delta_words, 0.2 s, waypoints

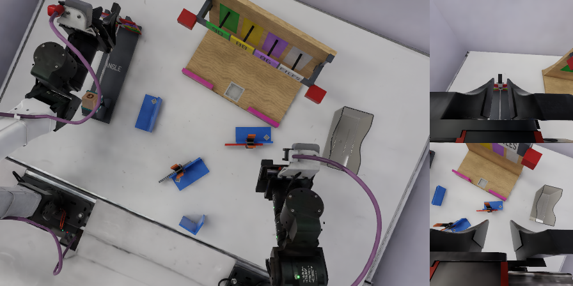R 138 686 -21, 3 62 79, 100 0 -3, 53. L -249 708 319, 30 13 94, 95 1 -31, 33. Camera 865, 0 100 3, 100 0 0

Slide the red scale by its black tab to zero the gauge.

R right 0 tipaway 1 cw 1 open 1 L right 6 down 16 away 24 tipnear 3 close 1
